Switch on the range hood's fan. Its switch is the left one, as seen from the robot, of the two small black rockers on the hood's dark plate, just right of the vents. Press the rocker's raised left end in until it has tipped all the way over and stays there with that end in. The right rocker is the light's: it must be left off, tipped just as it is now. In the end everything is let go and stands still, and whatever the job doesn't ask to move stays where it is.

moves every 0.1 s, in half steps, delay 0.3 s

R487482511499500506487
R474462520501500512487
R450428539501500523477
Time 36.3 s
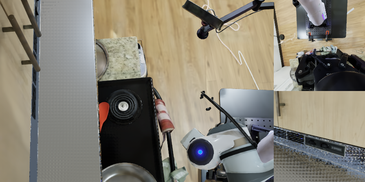C567 R568827331530594518494520402089e657722348

R429398557501498532486
R413370574503498542475
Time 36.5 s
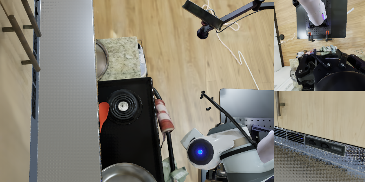C567 R568827331530594517494520402082e657722348

R405352585502498547484
R401344588503496549478
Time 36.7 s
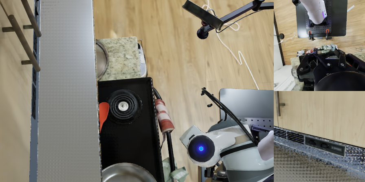C567 R564823333525595517493520402071e659723348

R401342588503496549487
R400344587504496548476
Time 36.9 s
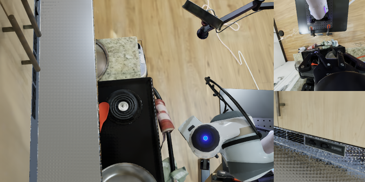C567 R557814337515597517490519402056e662724349

R400346587504496548485
R398346586505496546475
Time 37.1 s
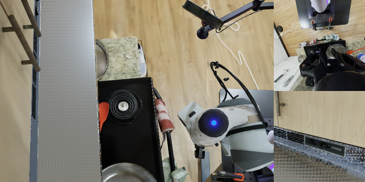C567 R550802343503598518488518402045e666725349

R396346585505496546482
R395346583505496546478
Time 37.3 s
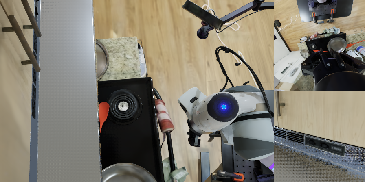C567 R542791349490598518485516402035e669726349

R393346582506498544487
R392346581506498544488
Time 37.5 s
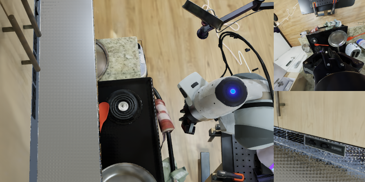C567 R535779355478596518484514402018e669726349

R387348581507498542500
R381348580509498543500
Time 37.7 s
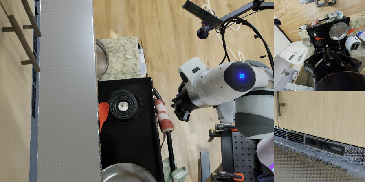C567 R527768360466592518482512402008e669726349

R379350579509498543500
R376350577509498543500
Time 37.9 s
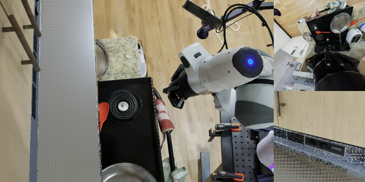C567 R520756365454587518480510402000e668725349

R374350576507498542500
R369352576507498542500
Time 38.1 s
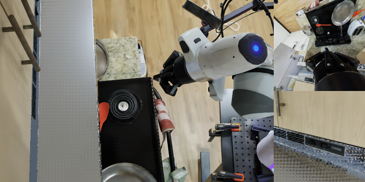C567 R512744370444581519479508403000e665724350

R364354573506498544500
R364368564505498541500
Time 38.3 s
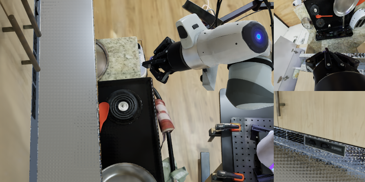C567 R504733375435573519478506403000e660723351

R365384555504498539500
R370408544504498531500
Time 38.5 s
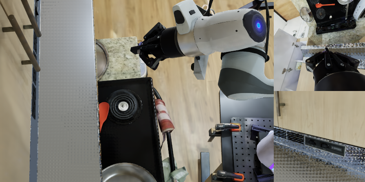C567 R496722380426564521477505403000e655722352

R377424539503496529500
R390446532503496524500
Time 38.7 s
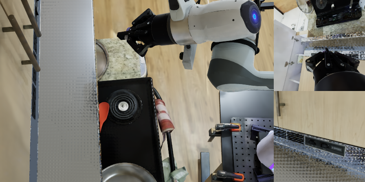C567 R487712385420555521476503403000e648721354

R403462530505498521500
R422476524505498516500
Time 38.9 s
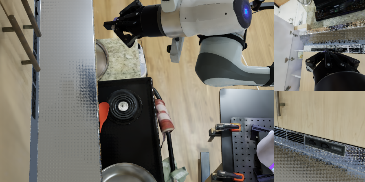C567 R479706387415548522476501403000e641721355

R438482519502498513500
R455488517502498508500
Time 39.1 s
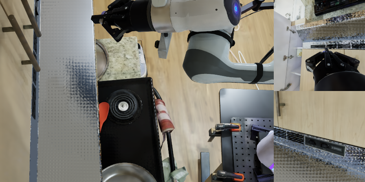C567 R472702389412543521476500403000e635721356

R467488514503498506500
R476490512504498505500
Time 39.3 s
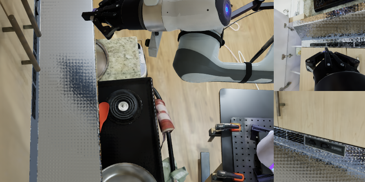C567 R467701390411539522476500403000e630721356

R481492510
R485494510
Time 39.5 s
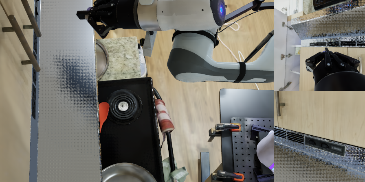C567 R464701391410538521476499403000e628722357

R488494510
R488496510
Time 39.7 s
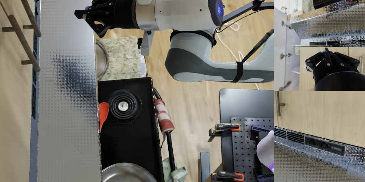C567 R463700391410537522476499403000e627722357

R491496509
R491496509
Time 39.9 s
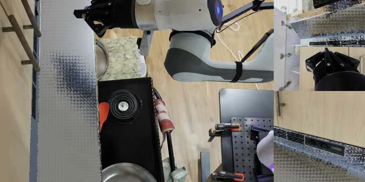C567 R462700391410537522476499403000e627722357

R491498509
R493498505
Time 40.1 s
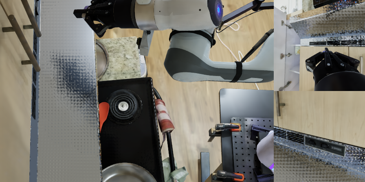C567 R462700391410537522476499403000e626722357

R495500502
hold
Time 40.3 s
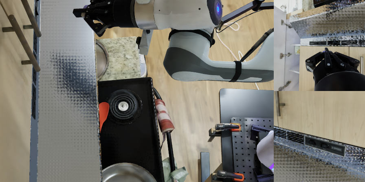C567 R462700392409536521477500403000e626722357

hold
hold
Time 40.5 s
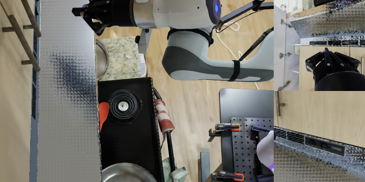C567 R461700393409536521477500403000e625722357

hold
hold
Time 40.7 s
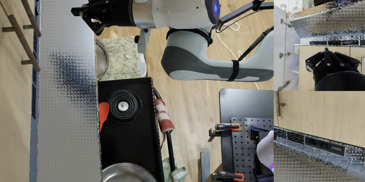C567 R461700393409536521477500403000e625722357

hold
R485510503499500502500
R468518506500500504500
R442530512501500507500
R422538520502500508500
R408540524502500510500
R400534526502500510500
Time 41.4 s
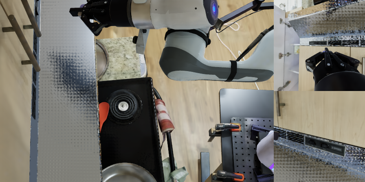C567 R459701393409535521477500403000e623723358

R415522523502500508500
R432512518502500508500
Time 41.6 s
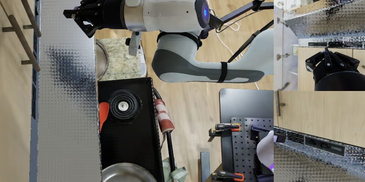C567 R454704394408533521478500403000e619724358

R453500511503500506500
R468494506
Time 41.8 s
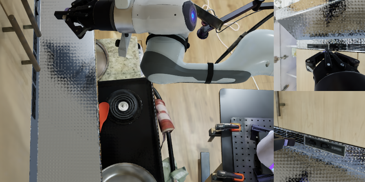C567 R447708396407531521478500403000e613725359

R481492501
R487492500
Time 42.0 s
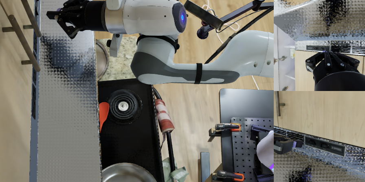C567 R442710397407529521478500403000e608727360

R491494500
R494496499
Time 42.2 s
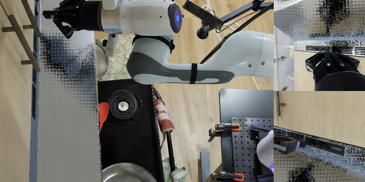C567 R440710398407529522478500403000e606728360

R496498500
hold
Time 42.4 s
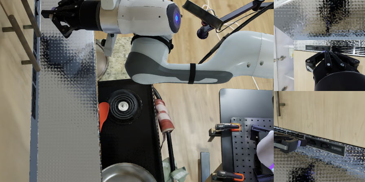C567 R439709398406528522478500403000e605729360

hold
hold
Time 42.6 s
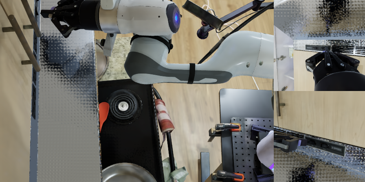C567 R439709398406528522478500403000e605729361

hold
R498502499
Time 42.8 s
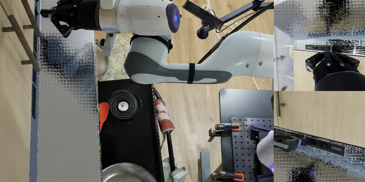C567 R439709398406528522478500403000e605729361

R496502500
R493502501
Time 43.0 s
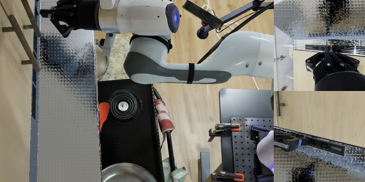C567 R439709398406528522478500403000e604729361

R493502501
R492502502
R492502502
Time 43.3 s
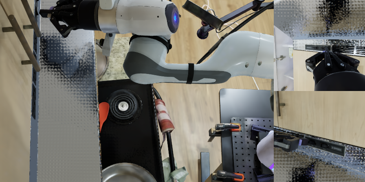C567 R438709398406527522478500403000e604729361

R492504502
R490504502
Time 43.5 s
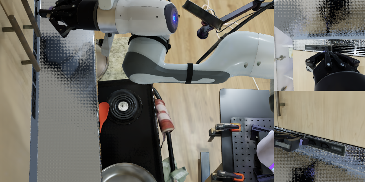C567 R438709398406527522478500403000e603730361

R491504500
R491504500
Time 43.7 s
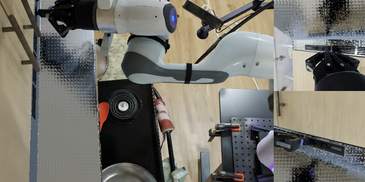C567 R437709398406527522478500403000e603730361

R490506502
R487508502
